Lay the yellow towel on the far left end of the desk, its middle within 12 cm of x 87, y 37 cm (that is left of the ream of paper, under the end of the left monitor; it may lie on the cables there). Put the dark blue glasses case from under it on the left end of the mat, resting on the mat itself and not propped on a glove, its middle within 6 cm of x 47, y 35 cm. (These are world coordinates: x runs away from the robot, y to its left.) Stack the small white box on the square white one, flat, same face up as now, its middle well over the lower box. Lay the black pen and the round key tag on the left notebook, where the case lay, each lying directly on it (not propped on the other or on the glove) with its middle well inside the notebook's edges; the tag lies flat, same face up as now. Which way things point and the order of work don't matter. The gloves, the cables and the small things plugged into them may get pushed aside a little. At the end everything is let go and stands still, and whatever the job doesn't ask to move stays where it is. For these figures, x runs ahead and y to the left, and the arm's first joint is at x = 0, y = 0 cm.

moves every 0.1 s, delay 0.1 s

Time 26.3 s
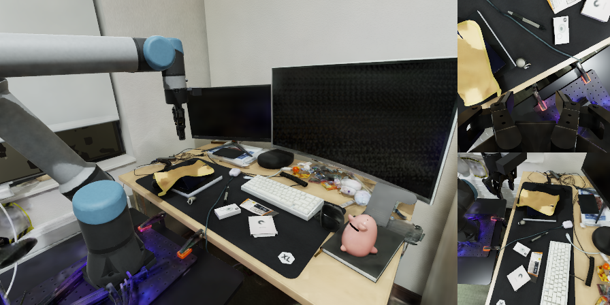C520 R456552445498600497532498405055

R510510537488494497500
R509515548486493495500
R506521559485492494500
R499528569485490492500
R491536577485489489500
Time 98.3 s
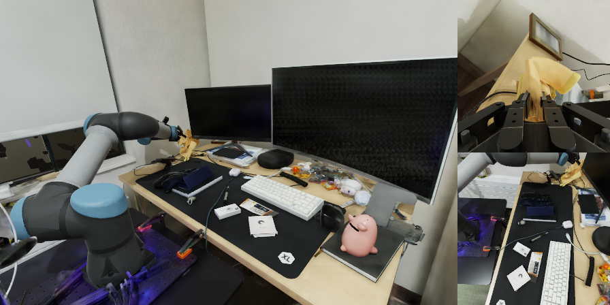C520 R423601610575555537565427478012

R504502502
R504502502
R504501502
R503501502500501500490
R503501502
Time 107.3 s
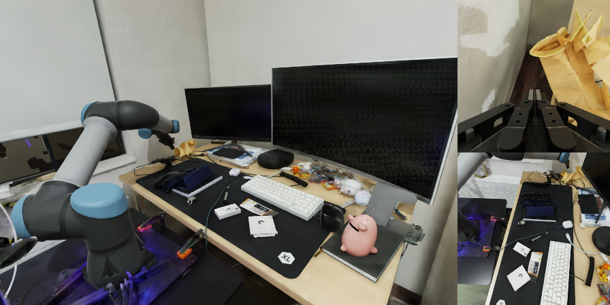C520 R401616608531588537588488455001

hold
R500497501
R500497501
R500497501
R500498501
R500498501
R501498501
hold
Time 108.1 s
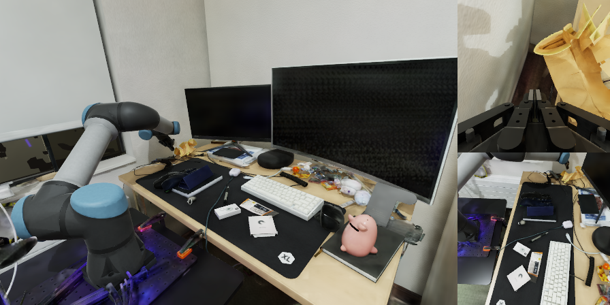C520 R400618609529588537589490455001

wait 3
R501499500
R502499500
R503499500500501499499
R503500499
R503500499
R502502499
R503501500
R503501500
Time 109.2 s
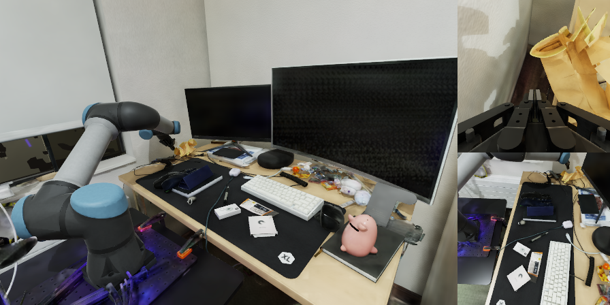C520 R401617609530588537588489454001

R503501499
R503501499500500499499
R503501499
R503501500
R502501500
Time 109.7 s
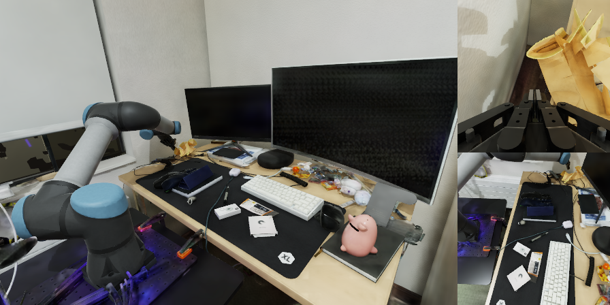C520 R403617609531588537588488454001

R503501500
R503502499
R503501499500500499499
R503501499
R503500500
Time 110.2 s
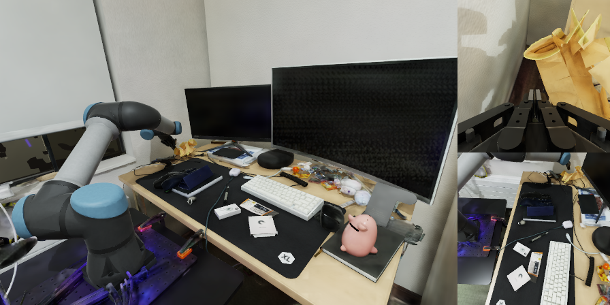C520 R404618608531587537588488454001

R502501500
R502501500
R503501500
R503501499500500499499
R503501499
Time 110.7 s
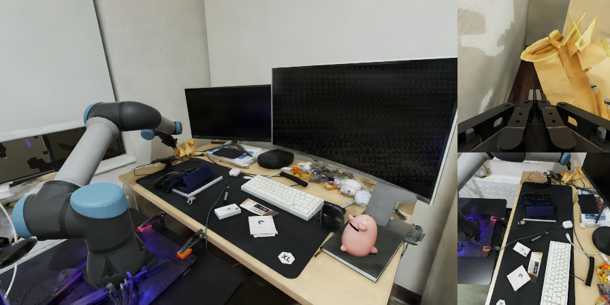C520 R405618609532587537588487454001

R503501499
R502500500
R502500500
R502500500
R503500499500501499499
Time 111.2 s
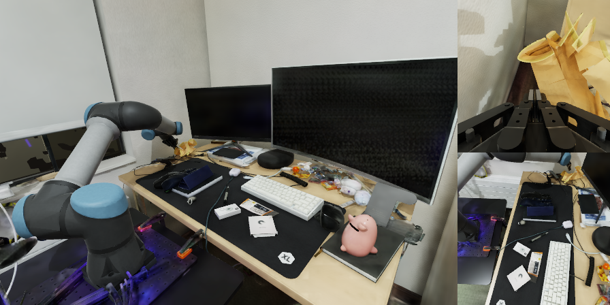C520 R406618609532587537588487454001

R503500499
R503500499
R502501500
R502501500
R502500500
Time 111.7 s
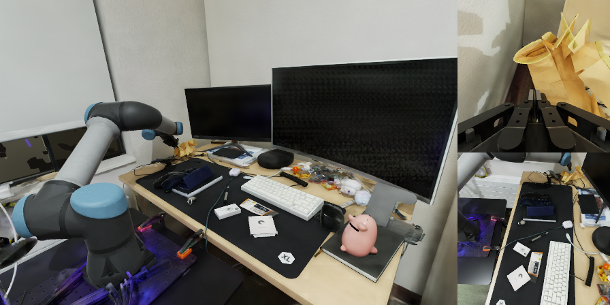C520 R408618608533587537588486454001

R503501499
R503501499500500499499
R503501499
R502500500
R502501499
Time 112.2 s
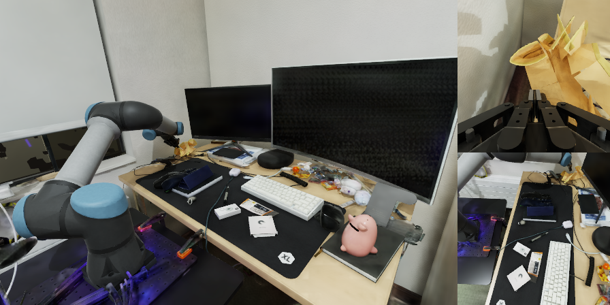C520 R409618608534586537587485454001

R502501500
R503501499
R502500500500500499499
R503501499
R502501500
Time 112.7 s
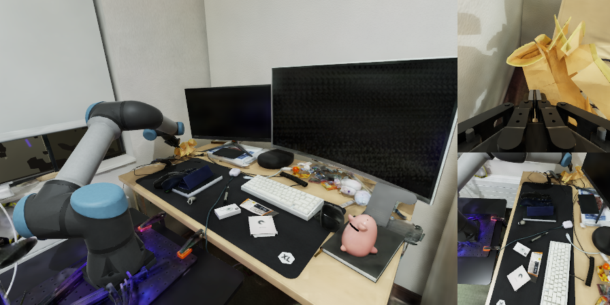C520 R410617608535586537587485454001

R502502499
R502501500
R503502500
R502501500500500499499
R502502499
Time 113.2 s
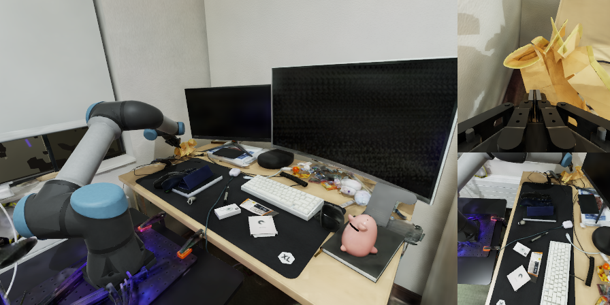C520 R412617608535586537587485454001

R503502499
R502503499
R502502499
R502502499
R503501499499500499499
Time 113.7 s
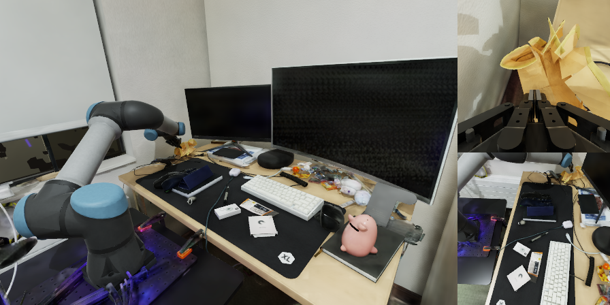C520 R413618608536586537587484454001

R503501500
R503501500
R502503500
R502503499
R502503499500501499499
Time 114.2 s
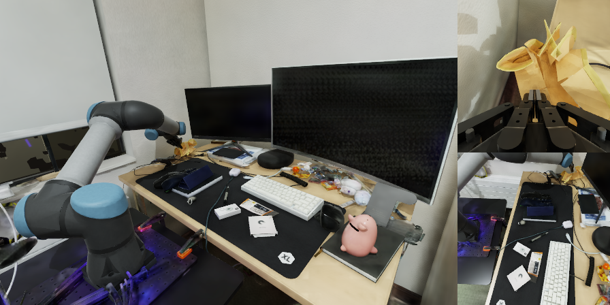C520 R414617608536586537587483454001

R503503499
R503502500
R502503500
R502503499
R502503499
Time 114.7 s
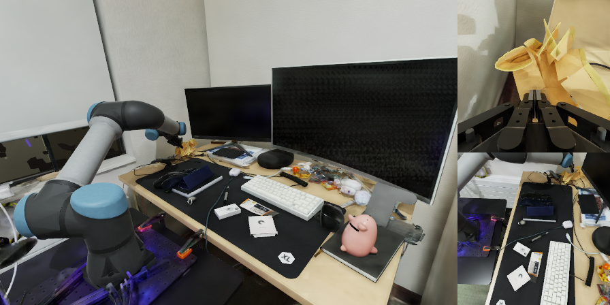C520 R415617608537585537586482453001

R503503499
R503501500
R503501500500500499499
R502501500
R502501500
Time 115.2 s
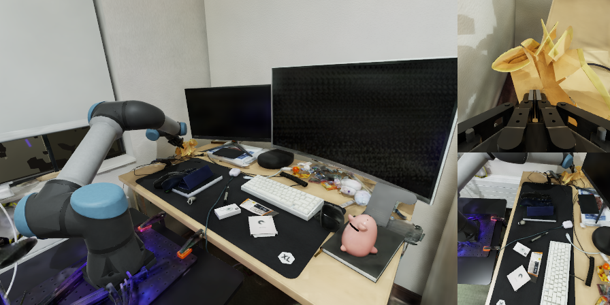C520 R417617608538585537586482453001

R502503499
R503503499
R503502499
R502501500
R502501500500500499499
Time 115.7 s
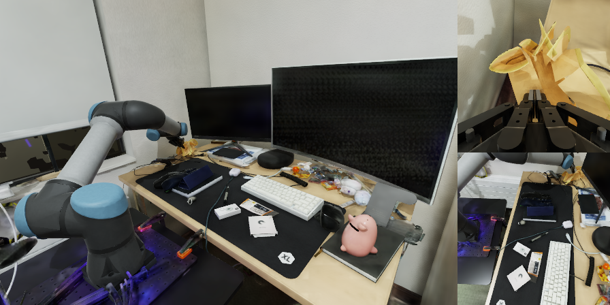C520 R418617608538585537586482453001

R503501500
R503501499
R503503499
R502503499
R503502499500500499499
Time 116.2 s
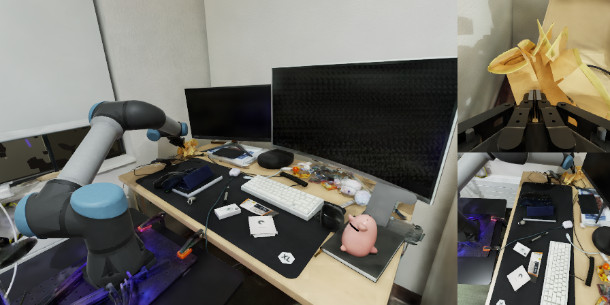C520 R419617608539584537586481453001

R502502499
R503502499
R503501500
R503501500
R503501499499501499499
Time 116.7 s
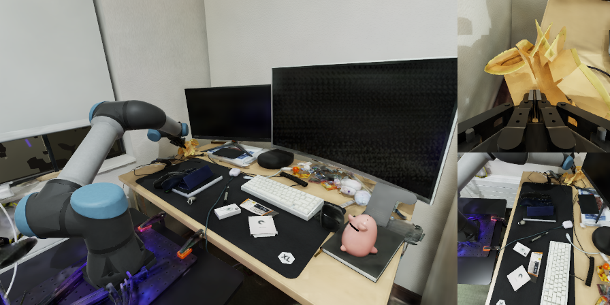C520 R420617608540584537586480453001

R503502499
R503502499
R501503500
R501503500
R500503500
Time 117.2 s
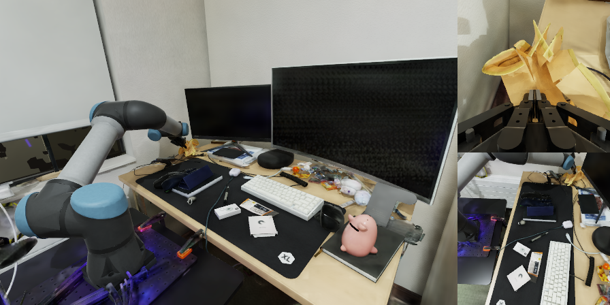C520 R421617608541584536585479452001

R500503499
R500503499
R500502499
hold
hold
hold
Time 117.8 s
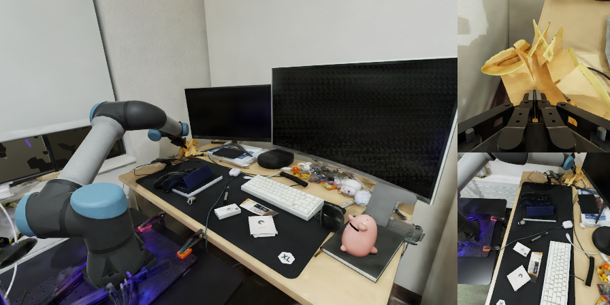C520 R421617608541584536585479452001

R504501500500500496499
R507500501500500492499
R509499501500500489499
R507498501500500491499
R506498501500500493499
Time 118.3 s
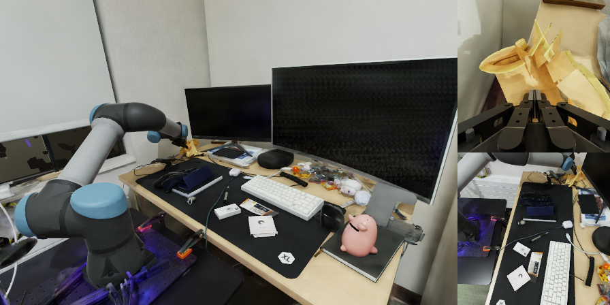C520 R424617608548580536583471452001

R506498502500500494499
R505499502501499494499
R505499501501499495499
R504499501501499496499
R504500501500500496499
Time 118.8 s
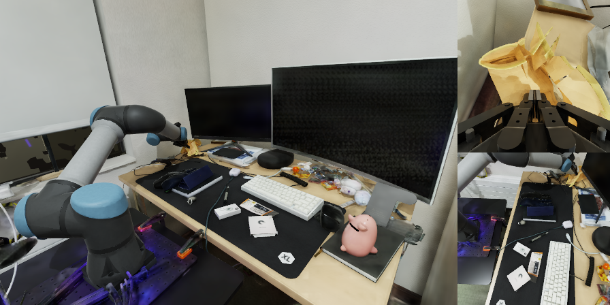C520 R427617608555575536581464453001

R504500501501500496499
R502500501
R501499501500499498499
R501500500500499497499
R502499500500499497499
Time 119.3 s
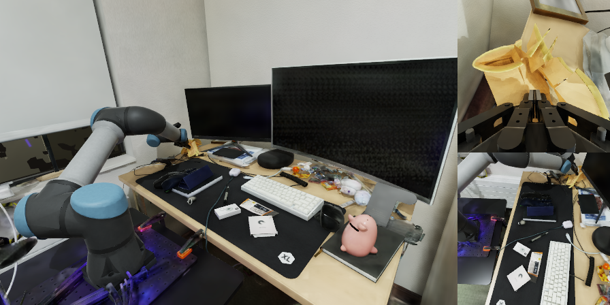C520 R429617608558572537579460453001

R502500500500500497499
R501500501500499498499
R502500501500499497499
R502499501
R503500500500500497499
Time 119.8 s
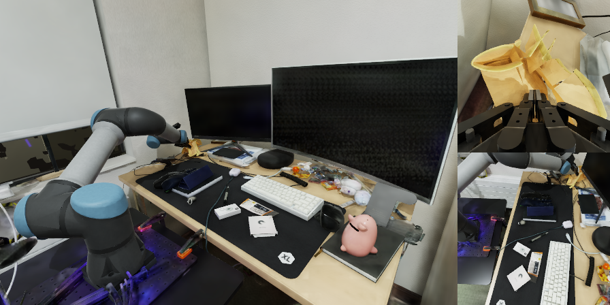C520 R430617608561570537578457454001

R502499501500499497499
R503499501500499497499
R502499501500499497499
R502499501
hold
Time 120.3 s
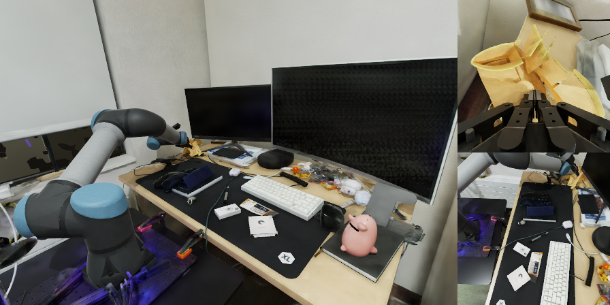C520 R431617608564567538576454455001

hold
hold
hold
hold
hold
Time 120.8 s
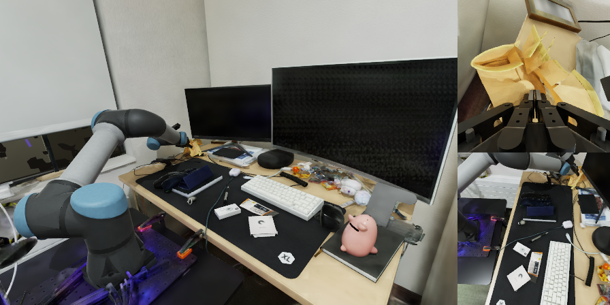C520 R431617608564567538576453455001

hold
R493488495499501502499
R485477491499502505499
R475461483499503511499
R470452478499504514499
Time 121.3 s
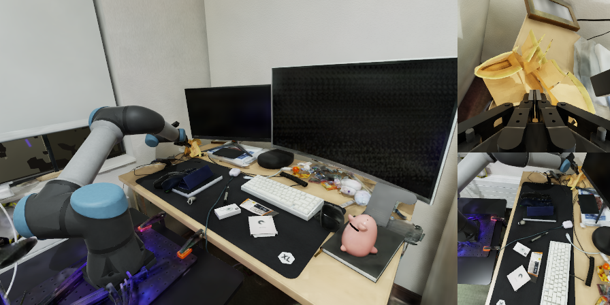C520 R428612606562570536577456454001

R470445470498504518499
R472444466497504520499
R476445462497503521499
R479446461497504521499
R488465474499502513499
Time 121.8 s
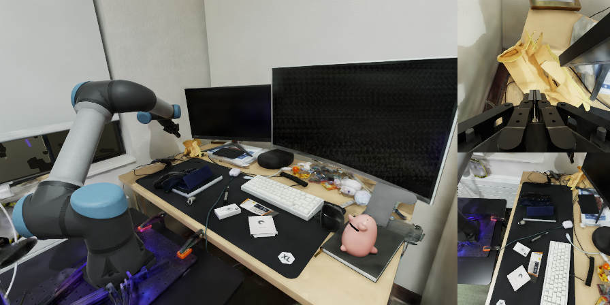C520 R416590593541586530584477450001

R495483488500501506499
R500497499
R500497499
R500497499
R500497499
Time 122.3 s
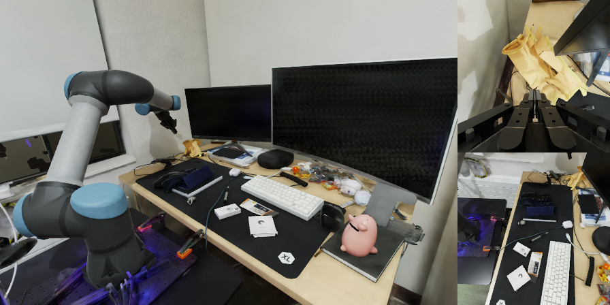C520 R414584588534589529585484449001

R500498499
hold
hold
hold
hold
R500499500500500500540
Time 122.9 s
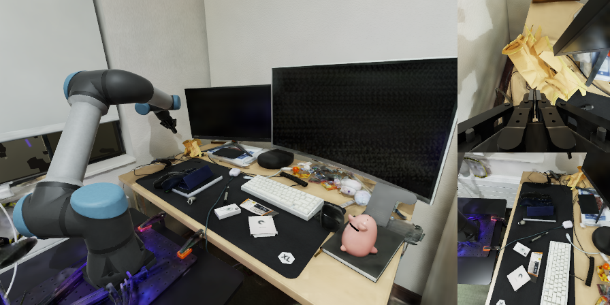C520 R414583588534589529585484449001

R500498500500500500540
R500498500500500500540
R500498501500500500540
R500499501500500500540
R500499501500500500532
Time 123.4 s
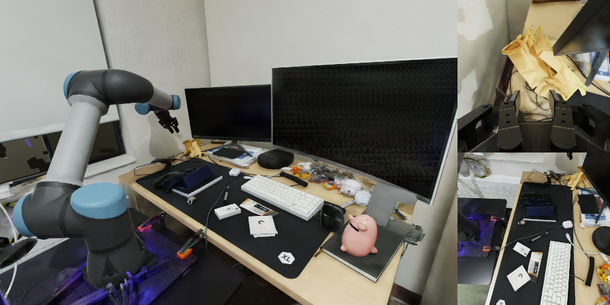C520 R414583588534589529585484449044

R500500500500500500520
R500500500500500500508
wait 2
R504501498499500501500
R516503490497500502500
R533506477495500504500
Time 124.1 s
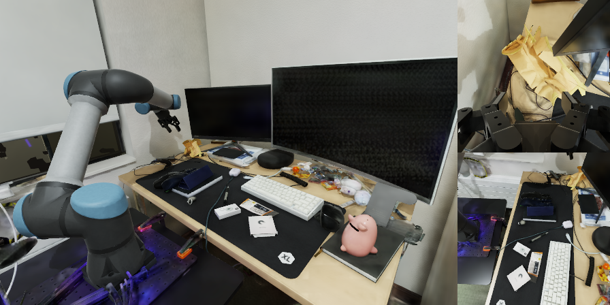C520 R414583588534590529585484449070

R550508462493500506500
R560511448492500508500
R566513435491500511500
R566515422491500513500
R562515412492500515500
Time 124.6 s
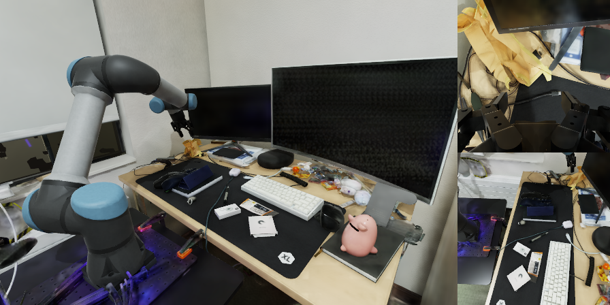C520 R438588566522596518586489451070

R553517403494500516500
R543517399496500517500
R530518398498501517500
R518517402499502517500
R506516409501502516500
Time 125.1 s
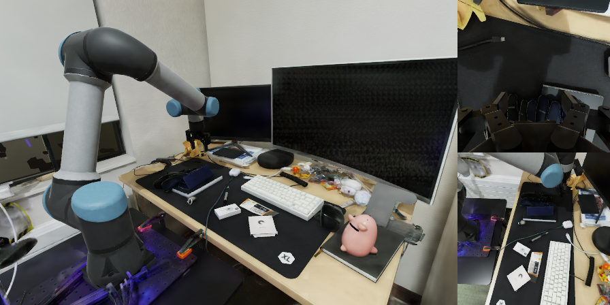C520 R458595522497599510586508450070

R498515419503502515500
R492514431504502512500
R489512445504502510500
R489508461503502507500
R492505477502501505500
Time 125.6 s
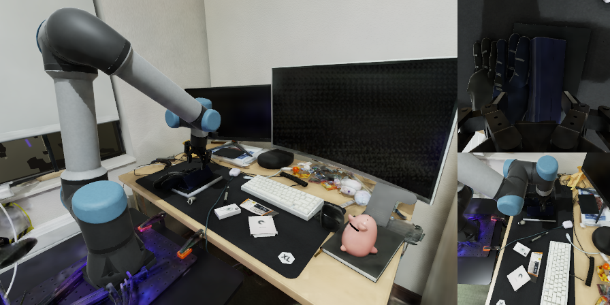C520 R456602490477596515581528448070

R496503490
R499502497
hold
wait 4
R501513501
R502538503
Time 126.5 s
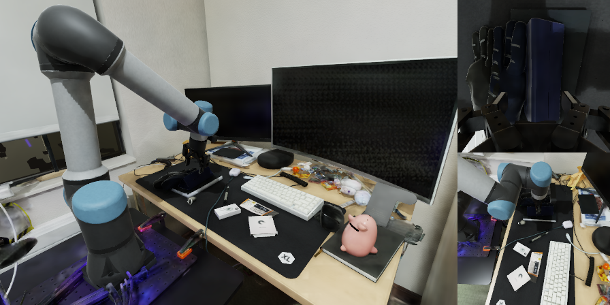C520 R455603486474595517580531448070

R502548503
R500533502
R499510500
hold
hold
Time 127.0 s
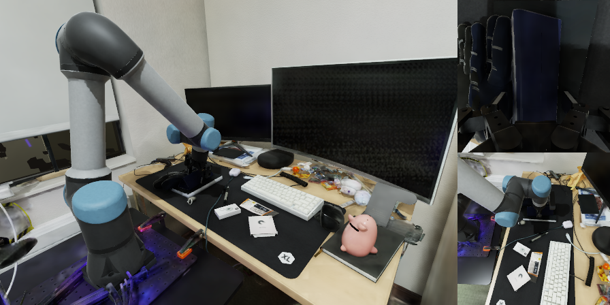C520 R456615486474595517580531448070

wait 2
R500501500
R500502500
R500503500
R500503500
R500503500
R500503500
R500504500
R500504500
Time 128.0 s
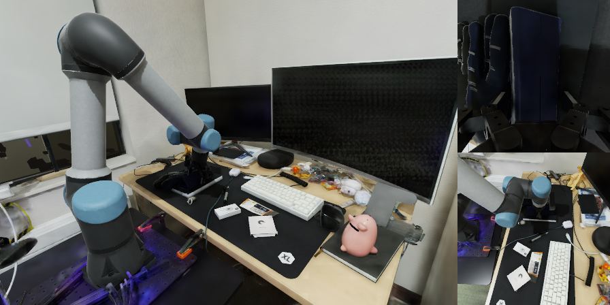C520 R456616486474595517580531448070

R500504500
R500503500
R500500500
R500500500
hold
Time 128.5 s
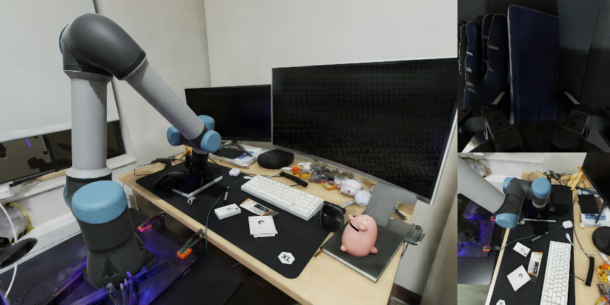C520 R456617486474595517580531448070

hold
R500499500
R500498500
R500498500
hold
hold
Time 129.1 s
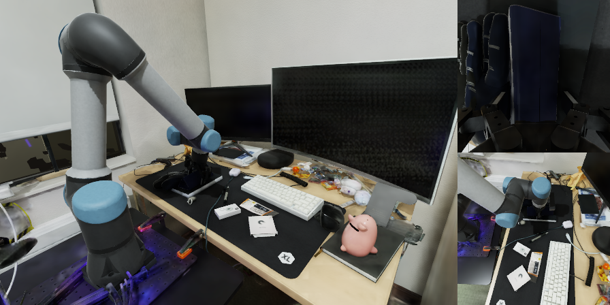C520 R455617486474595516580531448070

hold
R501498501500500500460
R501497501500500500460
R501495500500500500460
R501495499500500500460
R506490496500500500460
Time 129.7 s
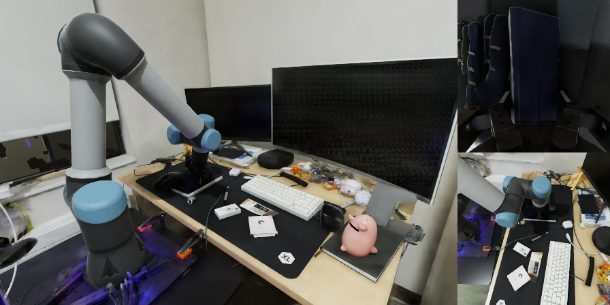C520 R455616486474595516580531448058

R510486494500500500460
R511467494
R508452496
R498444503
R489448509
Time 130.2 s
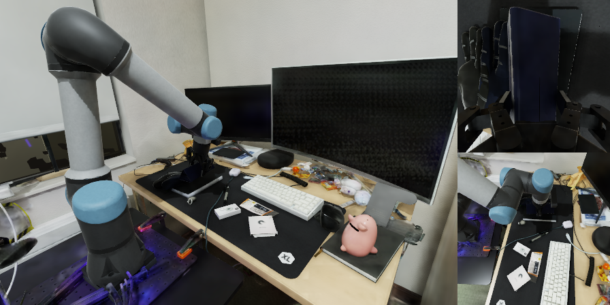C520 R458606484473595516579531448058

R489468508
R496486504
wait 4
R498501503
R489504510500502499490
R476508520500504498490
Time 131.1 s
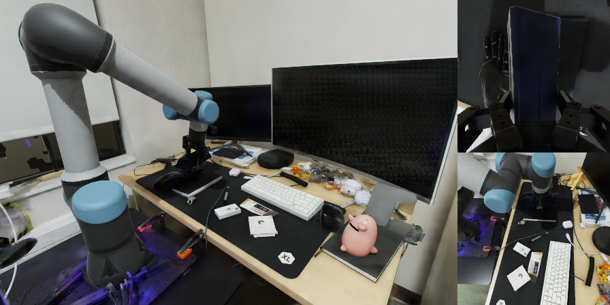C520 R455593486474595516580531448058

R462513529499506498490
R449517534499507499490
R438520535499508499490
R430521534500509499490
R425522530500510500490
